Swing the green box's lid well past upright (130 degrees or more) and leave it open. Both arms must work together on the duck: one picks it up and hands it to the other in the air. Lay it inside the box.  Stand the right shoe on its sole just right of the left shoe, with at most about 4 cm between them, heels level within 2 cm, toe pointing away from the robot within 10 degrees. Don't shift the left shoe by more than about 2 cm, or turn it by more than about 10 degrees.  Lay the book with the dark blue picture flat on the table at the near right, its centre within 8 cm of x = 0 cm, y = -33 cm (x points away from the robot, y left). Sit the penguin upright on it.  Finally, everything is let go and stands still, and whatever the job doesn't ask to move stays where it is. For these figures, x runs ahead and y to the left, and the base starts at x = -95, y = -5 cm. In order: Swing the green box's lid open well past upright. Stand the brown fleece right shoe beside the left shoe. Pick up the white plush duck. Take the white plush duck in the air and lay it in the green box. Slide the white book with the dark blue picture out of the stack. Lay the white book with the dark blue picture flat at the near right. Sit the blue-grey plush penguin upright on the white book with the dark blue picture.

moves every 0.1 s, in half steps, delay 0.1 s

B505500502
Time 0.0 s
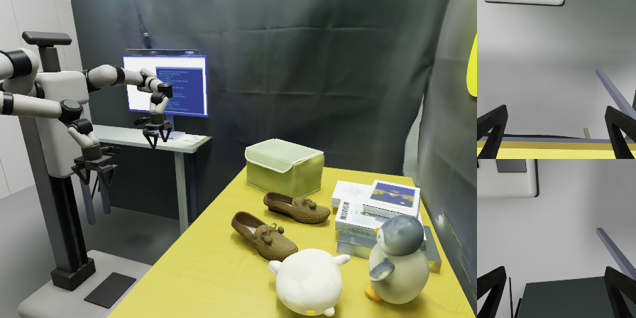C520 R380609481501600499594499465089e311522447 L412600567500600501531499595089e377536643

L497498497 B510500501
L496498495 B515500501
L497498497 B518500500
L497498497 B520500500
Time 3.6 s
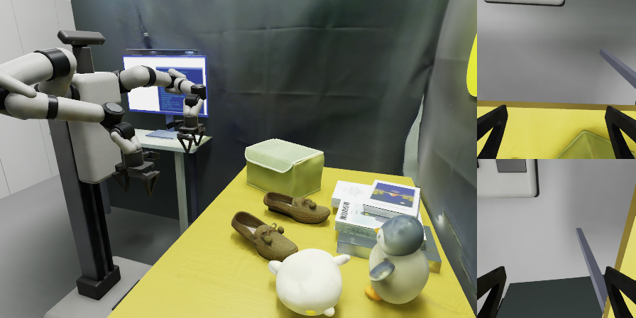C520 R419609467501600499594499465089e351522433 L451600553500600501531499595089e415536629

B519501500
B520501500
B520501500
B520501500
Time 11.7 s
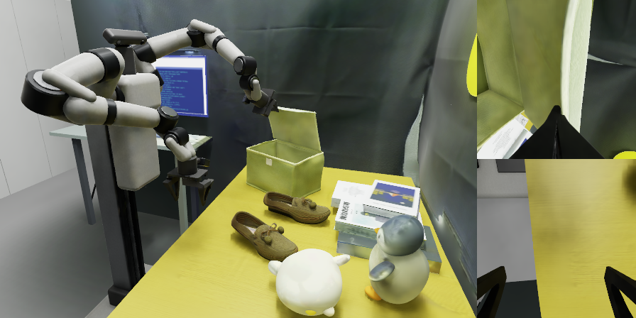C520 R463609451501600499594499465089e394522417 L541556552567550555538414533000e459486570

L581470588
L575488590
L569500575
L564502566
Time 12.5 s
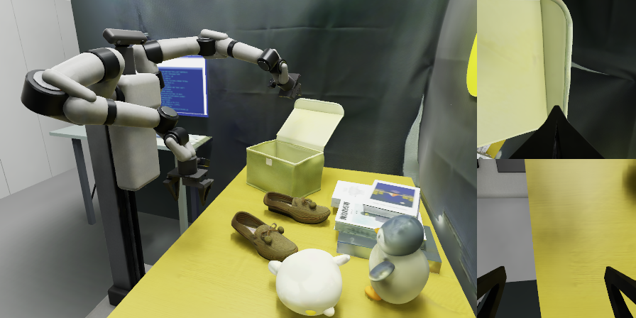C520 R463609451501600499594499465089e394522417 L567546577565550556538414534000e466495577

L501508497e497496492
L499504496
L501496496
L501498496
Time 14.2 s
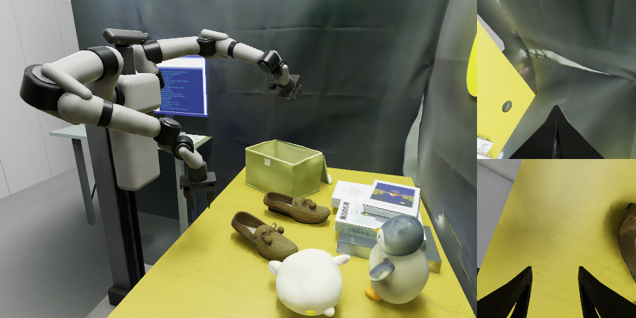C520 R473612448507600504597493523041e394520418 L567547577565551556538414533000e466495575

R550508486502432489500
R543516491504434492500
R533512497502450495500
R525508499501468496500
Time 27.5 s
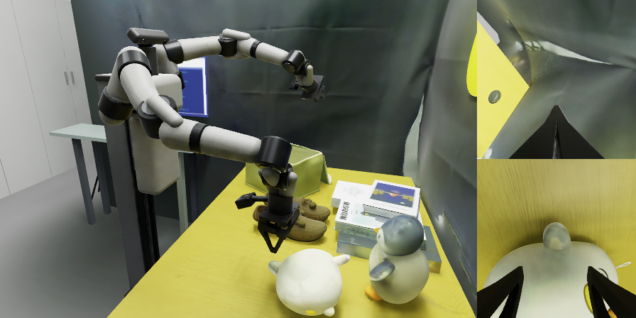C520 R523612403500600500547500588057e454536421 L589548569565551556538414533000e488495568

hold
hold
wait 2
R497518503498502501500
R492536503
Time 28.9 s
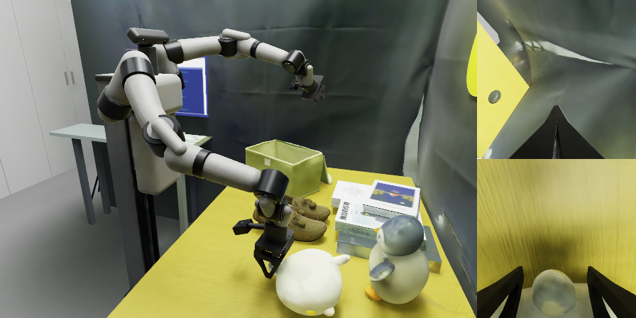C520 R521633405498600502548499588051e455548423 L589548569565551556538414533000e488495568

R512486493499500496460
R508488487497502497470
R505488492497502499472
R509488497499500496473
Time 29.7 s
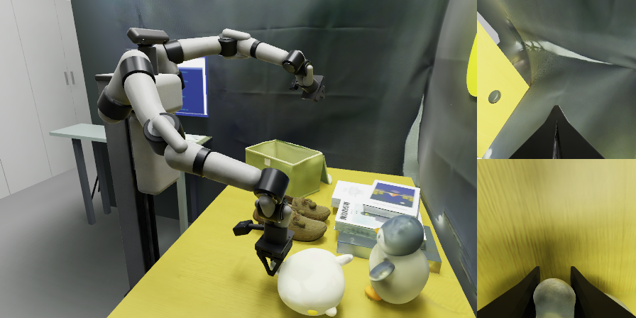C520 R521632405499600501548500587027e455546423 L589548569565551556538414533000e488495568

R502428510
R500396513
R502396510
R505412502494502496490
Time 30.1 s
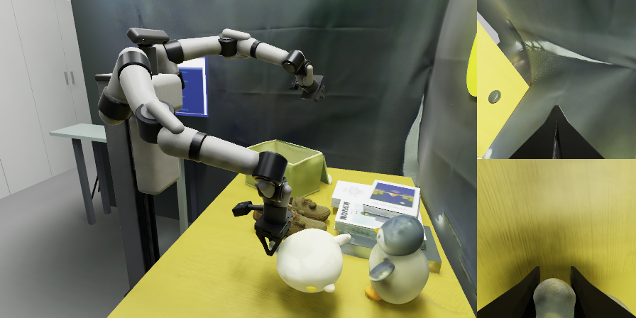C520 R521619410498600502547499588027e452538420 L589548569565551556538414533000e488495568

R501456496
R496488495
R495502493
R495506493
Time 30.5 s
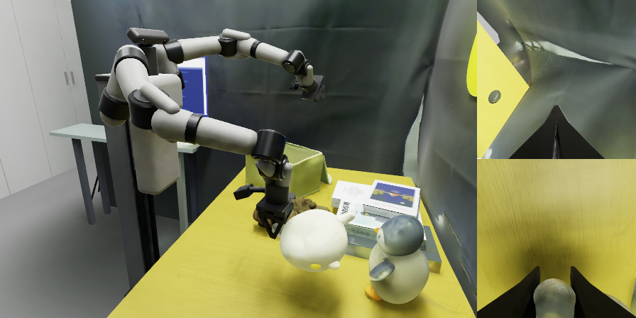C520 R522610411501600500548499588027e449531419 L589548569565551556538414533000e488495568

R496504495
R497504497
R497504499
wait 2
R497490516506508504490 L489502487492498503540
R497478533511516507490 L479506476485496505540
R497452563519528510490 L452510445465490515540
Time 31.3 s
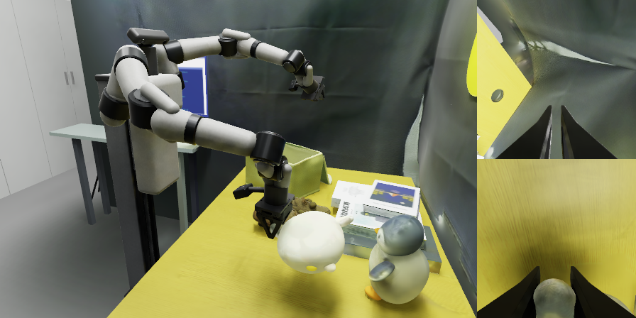C520 R521611413497600503551499586027e449530419 L588549568564554555540416536018e488494568

R505426583526538512490 L433512420449484523523
R503412597531544514490 L424512413443482525510
R501410604531548516490 L424514419445482524500
R496418606532546518490 L421516418444480527500
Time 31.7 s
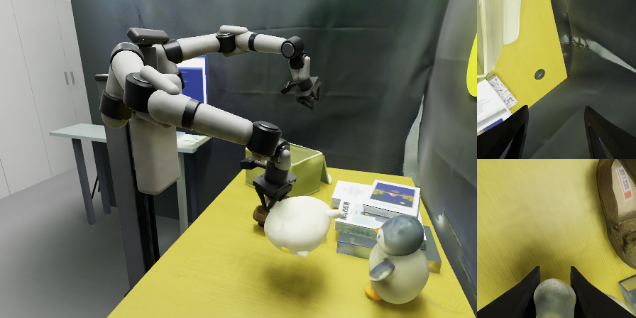C520 R520599431490596525574491567027e446521420 L574553549548580536546442567051e486492568

R495426604532546518490 L419514410439478526500
R493436609535548519490 L425512410440480524500
R493442617535552521490 L428512420445480524500
R497446616534552518490 L426516418445480524500
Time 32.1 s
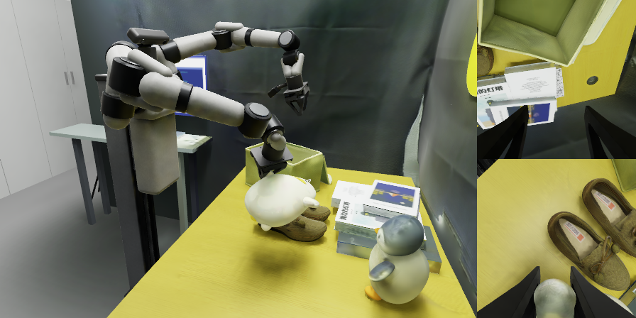C520 R519586454489586551594492534027e440513419 L558557530528596503543485589051e482489571

R499450609533548516490 L425518416443480525500
R501460578525536510490 L422516413439480526500
R500472553518524508490 L420516408438480529500
R500486523508512504490 L421518410440480528500e490528555
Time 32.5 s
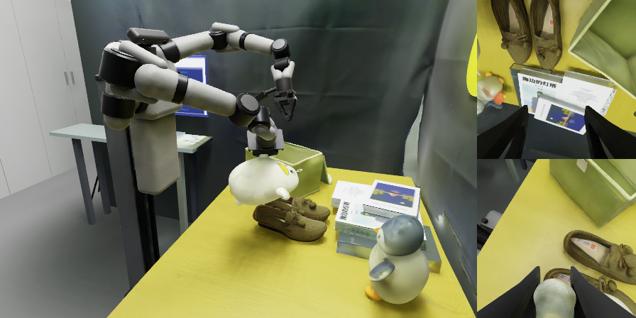C520 R518578473498572569600499505027e437510419 L542560511512593466530529591051e478489578

R503492508 L425522415442480527500e497536550
R504496499 L424522419443480529500
R504496501 L425520416443480529500
R504496501 L444518439459486521500
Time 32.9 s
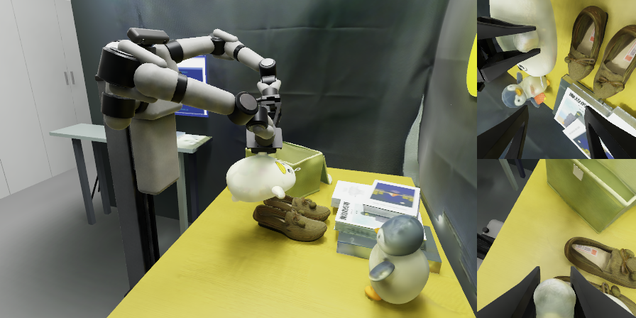C520 R518577475498571571600500502027e436509419 L526563492503573431510568572051e477495585

R504496501 L466514464475492513500
R502496499 L493502488488494507500
L499500498495496504500
hold
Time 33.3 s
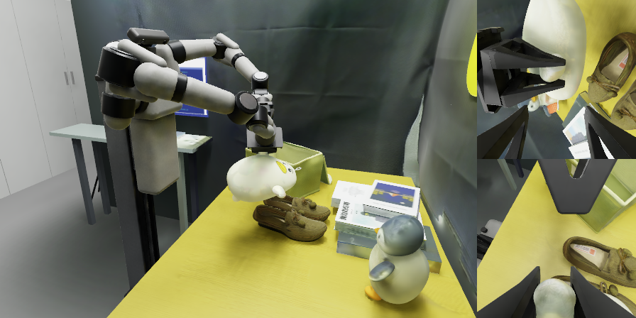C520 R518577475499571571600500501027e436509419 L520566485501561421500579561051e478498587

hold
hold
hold
hold
hold
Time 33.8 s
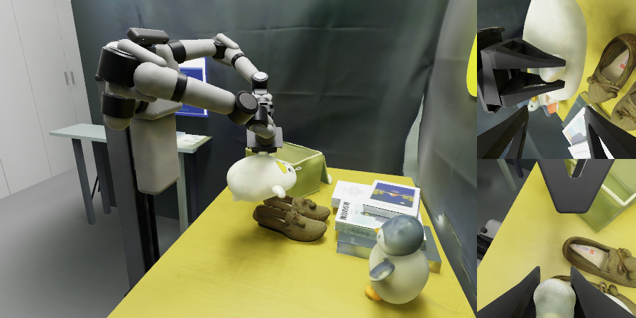C520 R518577475500571571600500501027e436509419 L520565485501561420500580561051e478498587

hold
L496506489
L493516479
L488530460
L483542447
L483542447
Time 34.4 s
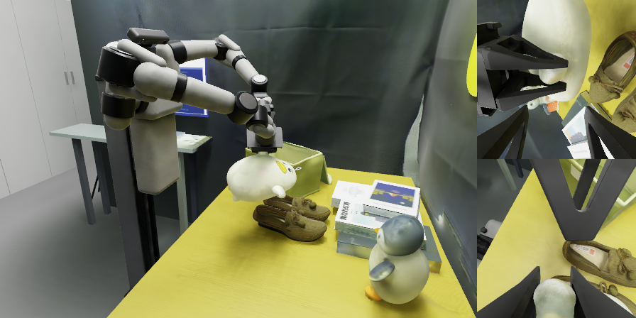C520 R518577475500571571600500501027e436509419 L520569481504560420498580560051e481499585

L490536455
L496520472
L499510485
L502502495501500496460
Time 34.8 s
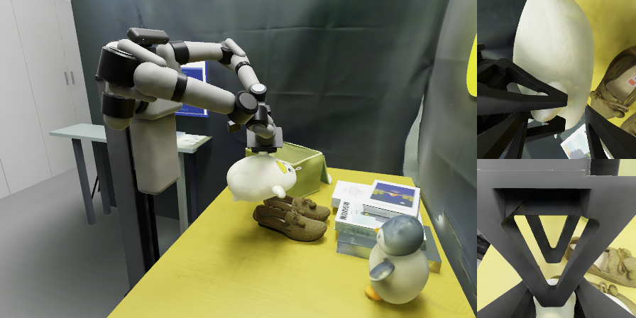C520 R518577475500571571600500501027e436509419 L517575473501560420498580560051e487503580

L503500497501500496460
L502502499501502497462
L502510506504500501481
R502492506 L502510506
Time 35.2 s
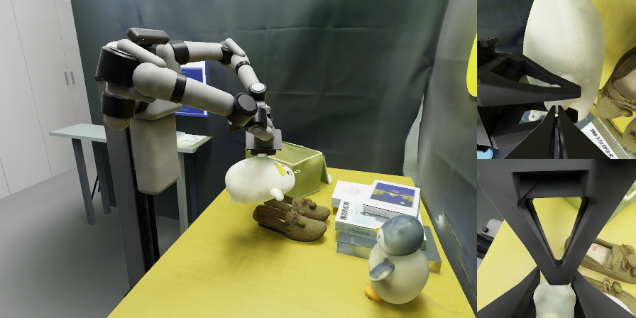C520 R517578474500571570600501500027e436509419 L518573472502559419499581559001e487503580

R502496506 L498504501
R501498504
hold
hold
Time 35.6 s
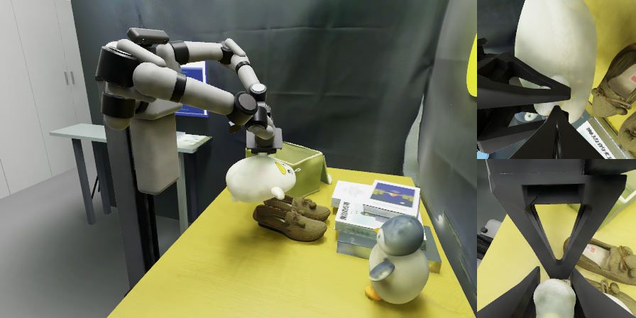C520 R518577474500571570600500500027e436509419 L518575473503560420499580560000e487503580

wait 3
L497500499500502500540
L497500499500502500540
L497496497497502499540
R493502505 L498488490496502499524
R492504507 L497480486495502498512
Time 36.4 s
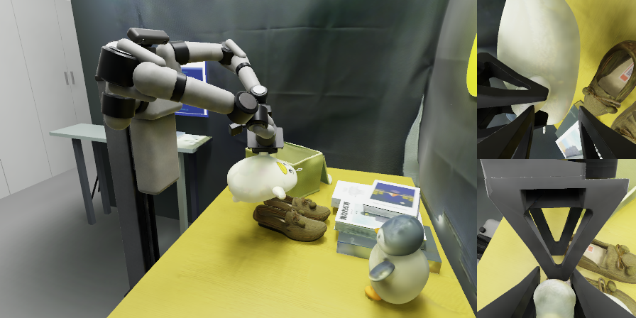C520 R519576474501571570600499499027e436509419 L519578475502563422498578563043e487503580

R493504509 L497478486493502498506
R493504509 L496478484493502498500
R493506509 L496476484493502498500
R493506509 L496476484493502498500
R493504509 L496478484493502498500
R493504509 L496478484493502498500
R493504509 L498474488493502498500
R493504509 L497472491493502498500
R493504509 L496458508493502498500
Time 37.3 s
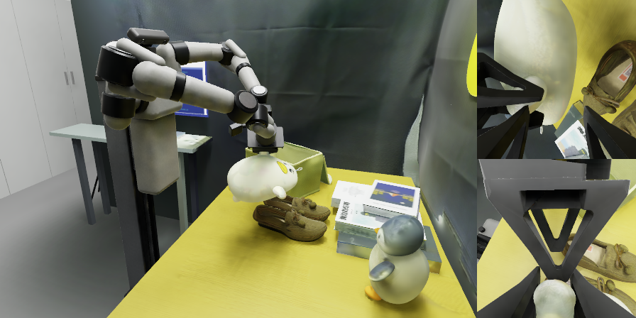C520 R519576473501571570600499499027e436508419 L519578475502563422498578563049e487503580

R493504509 L496446525495502498500
R494504506 L500436540495500498500
R499504492 L509448561
R502504489 L513462553
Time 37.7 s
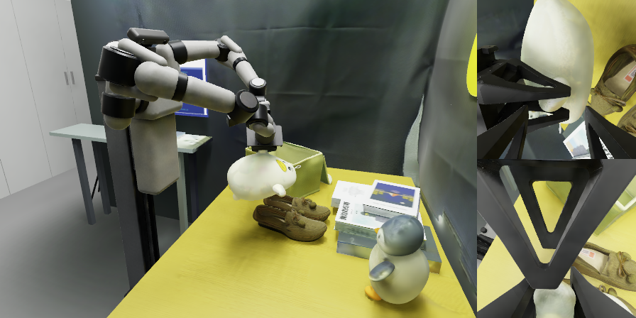C520 R518576477499571571600499502027e436509419 L517569479500560420500580560051e482500584

R501504491 L507476538
R501502491 L500490519
R500502494 L499494509
R501502496 L500498506
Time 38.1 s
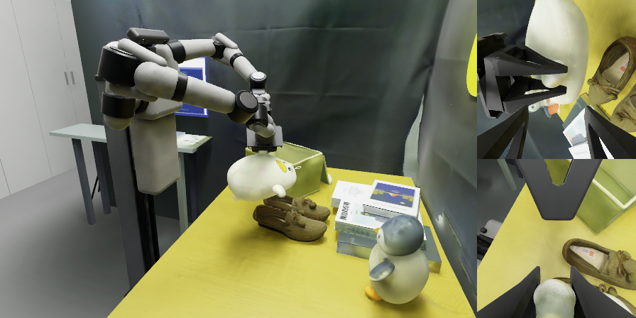C520 R518576476500571571600499502027e436509419 L518565485501560420500580560051e477497588

L502498506
L502498506
L502498506
L501500504
hold
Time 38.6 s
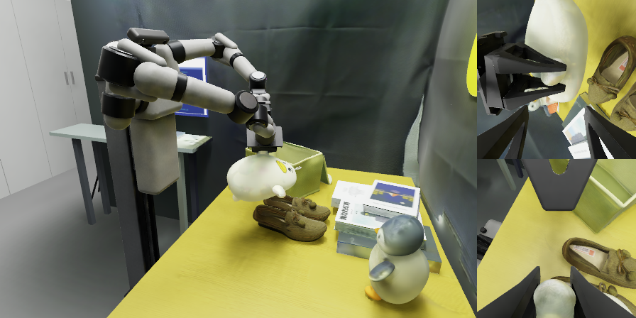C520 R518576476500571571600499501027e436509419 L518565485502560420499580560051e477497588

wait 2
L500508489
L499518479
L500532460
L497544444
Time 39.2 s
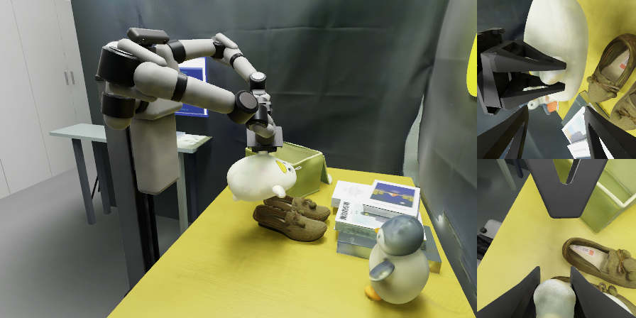C520 R518576476500571571600499501027e436509419 L519566484503561420499580561051e478498587

L495540444
L500532453
L504516471
L504508482
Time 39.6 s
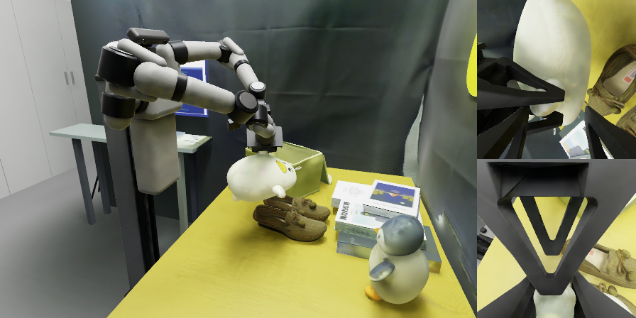C520 R518576476500571571600499501027e436509419 L517574475501561421498579561051e485502581

L504502492499500498460
L504500492499500498460
L503502497499500498462
R500496500 L503508503502500499482
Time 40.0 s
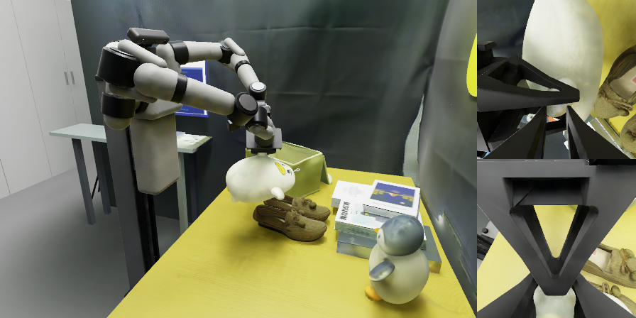C520 R517578475499571571600501501027e436509419 L517573473502560420499580560009e486502580

R503492501 L503508503
R503492501 L504504501
R503494501
R503494501
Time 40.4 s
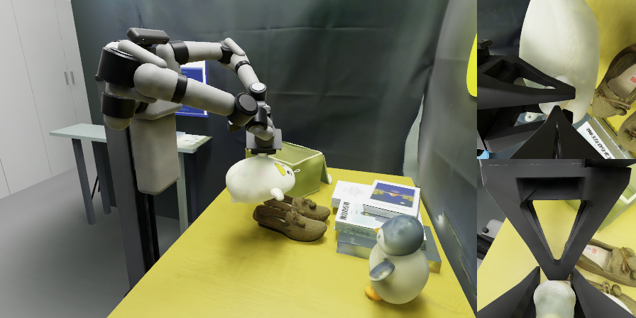C520 R517578475499571570600501501027e436509419 L518574473502560420499580560000e486502580

R503494501
hold
hold
hold
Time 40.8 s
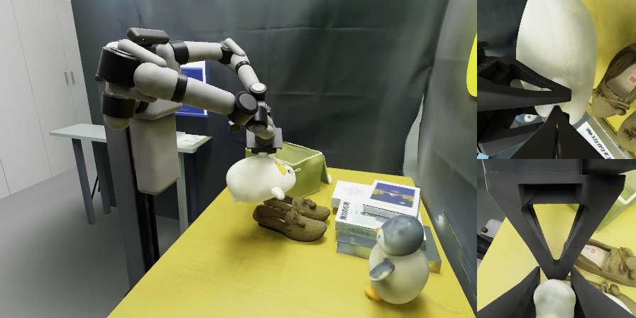C520 R518577475499571570600500501027e436509419 L518574473502560420499580560000e487502580

L499500498500500500540
L499500498500500500540
L499496498498500501540
R494506506 L500490494497500499524
R495506508 L499484492495502498512
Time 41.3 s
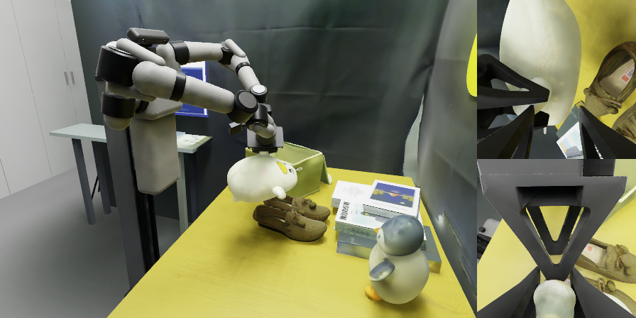C520 R519576474501571570600499499027e435508419 L519577475502562422498578562043e487503580

R493506511 L497484491495502498506
R493508511 L497484491
R491508512 L497486491
R491508512 L497486491
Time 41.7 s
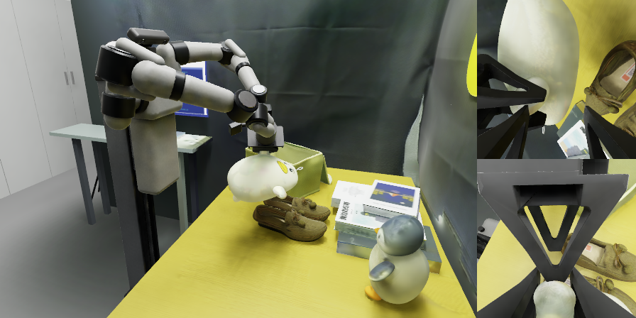C520 R519576473502572570600499499027e435508419 L519577475502562422498578562050e487503580

R494506513 L497486492
R494506513 L497486492
R492508513 L497486497
R492508513 L496488501
R492506513 L497478520
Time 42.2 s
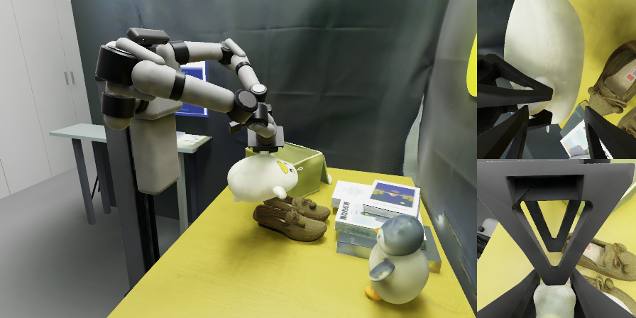C520 R519576473502572570600499499027e435508419 L519575474503560420500580560051e486502580

R493508509 L501476544
R497506499 L501466561
R499504496 L509464571
R499504498 L507476559505496502500
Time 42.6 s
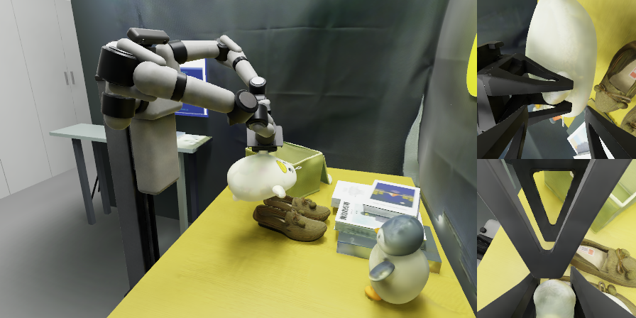C520 R518576475500571571600499501027e436509419 L517567479501559419501581559051e482499584

L506488545505496502500
L499502528
L498508518
L500512513
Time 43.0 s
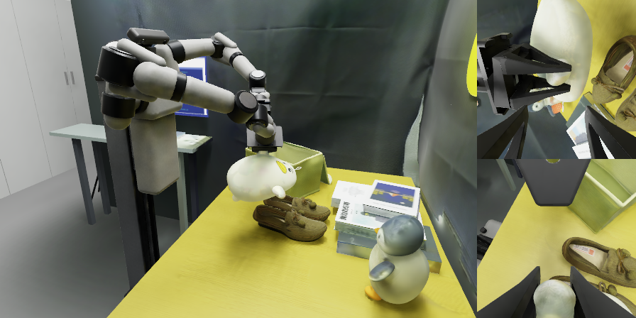C520 R518576475500571571600499501027e436509419 L518563485502559419501581559051e476497588

L500512513
L500512513
L500510513
L502506510
L502504506
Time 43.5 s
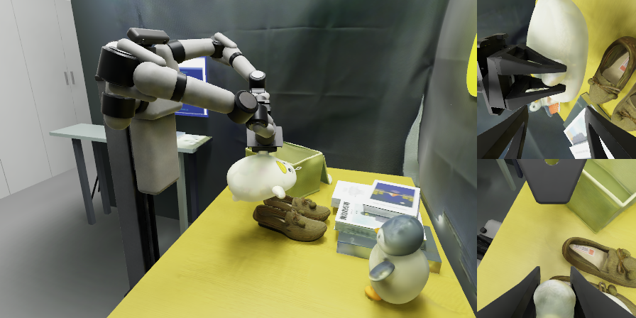C520 R518576475500571571600499501027e436509419 L518564486501560420500580560051e476497588

L501504502
hold
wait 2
R495514485491500499490
R490530472483500500490
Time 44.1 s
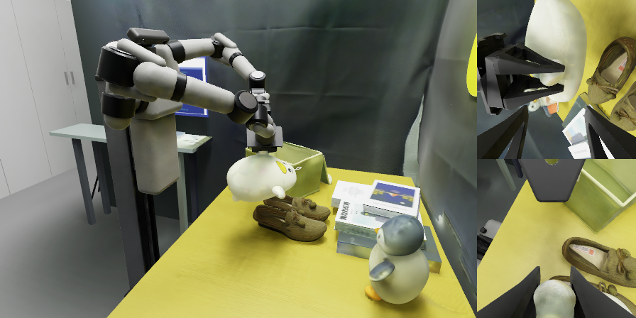C520 R518577475500571570600499501027e436509419 L518564486501560420500580560051e476497588

R481558447467500501490
R481570428455500499490
R476584417448500497490
R476592415446500496490
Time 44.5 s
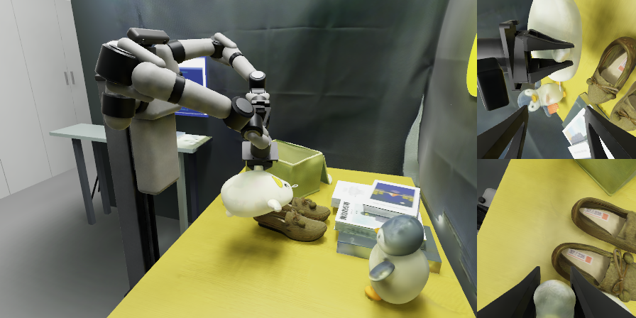C520 R514591464499586551600501501027e435508420 L518564486501560420500580560051e476497588

R477592423451500499490
R483588436457498499490
R485592442459498498490
R483600440459498498490
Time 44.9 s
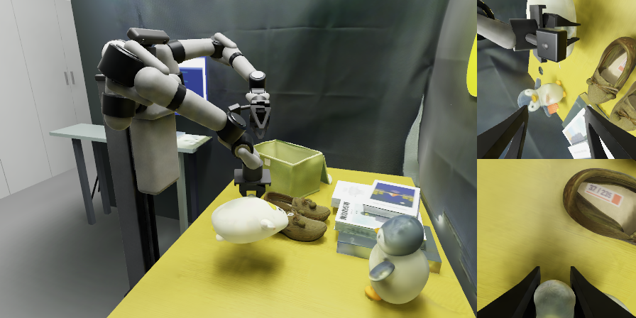C520 R509610448500598519600500500027e437509421 L518564486501560420500580560051e476497588

R482596456470498500490
R491582476481498500490
R500554489492500501490
R504534499
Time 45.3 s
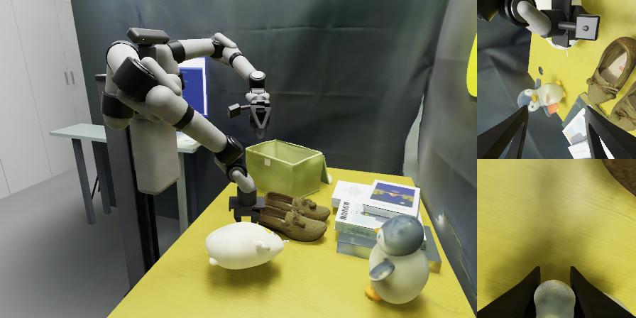C520 R505628440500600501600500500027e443516421 L518565486501560420500580560051e476497588

R504516499
R506506498
R506500500499498498522
R506498498499498498522
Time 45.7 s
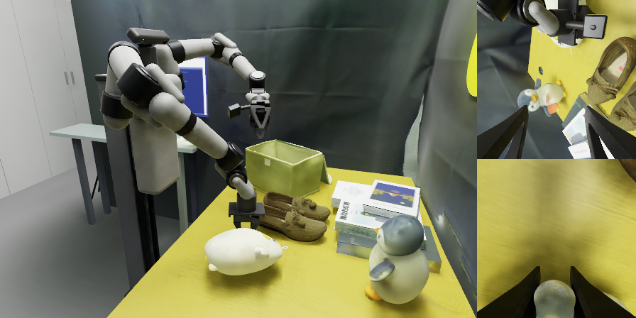C520 R505632440499600500600501500027e444519422 L518565486501560420500580560051e476497588

R506498500499500498520
R504498501
R504498501
R504498501
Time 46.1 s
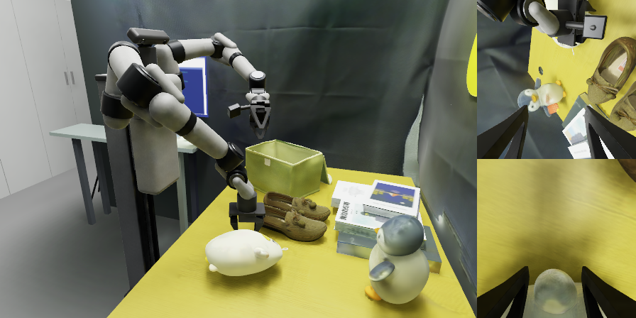C520 R505632440499600500600501500047e445519422 L518565486501560420500580560051e476497588

R504498501
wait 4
R499498496
R498496494
R497492492
R498490490
R497492491
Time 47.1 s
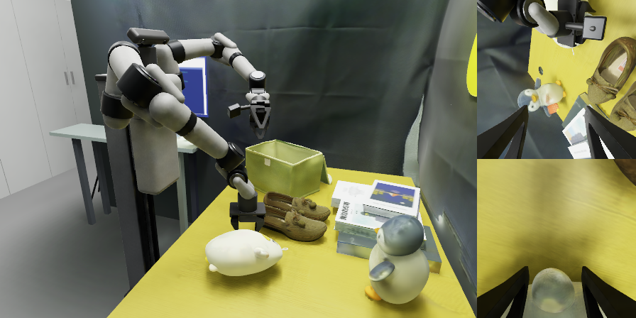C520 R506632439500600500600500500047e445519422 L518565486501560420500580560051e476497588

R498492494
R499492498500498500460
R499494498500498500460
R499494496500498500466
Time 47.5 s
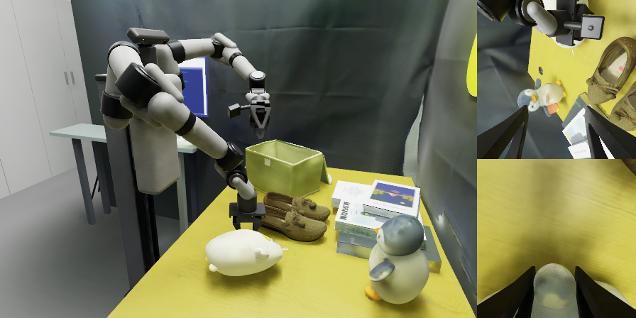C520 R505631439500600500600500500033e444519421 L518565486501560420500580560051e476497588

R499494496500498500470
R499496496500500500472
R497496499501500502472
R498498501501500502473
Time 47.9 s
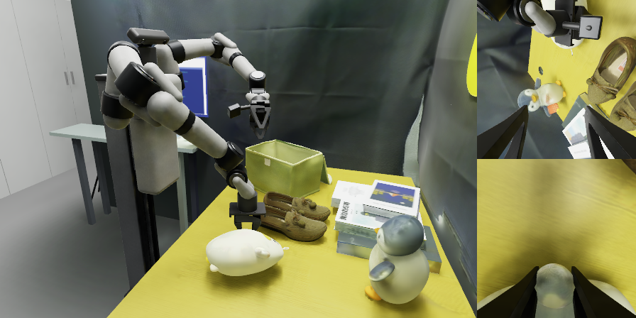C520 R506631438500600500600500501028e444518421 L518565486501560420500580560051e476497588

hold
hold
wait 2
R500492500
R500482500
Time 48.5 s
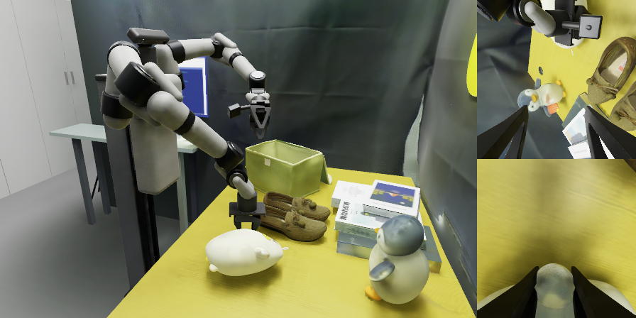C520 R505631438500600500600500501028e443518421 L518565486501560420500580560051e476497588

R505458513508500499490
R509438524515500499490
R520412548530500500490
R528396566542502500490
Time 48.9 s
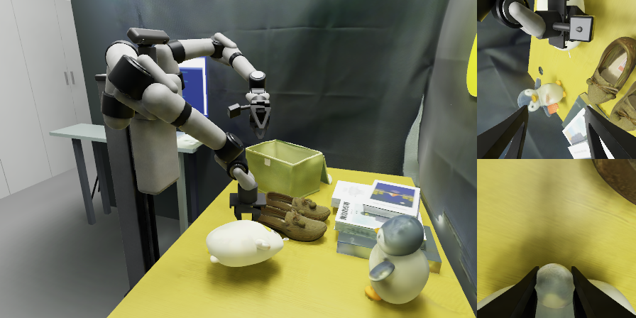C520 R506622442499600508600501501028e440514421 L518565486501560420500580560051e476497588

R528394573546502498490
R523400570544502499490
R521400575547500500490
R527394580549500501490
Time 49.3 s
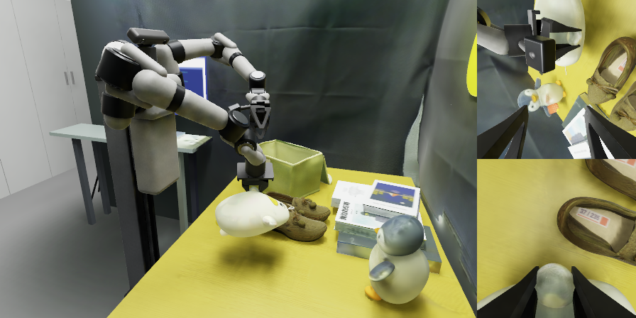C520 R512601457500592539600500501028e436510419 L518565486501560420500580560051e476497588

R525400576547500500490
R518414572543500501490
R511440554533500503490
R508456540524500502490
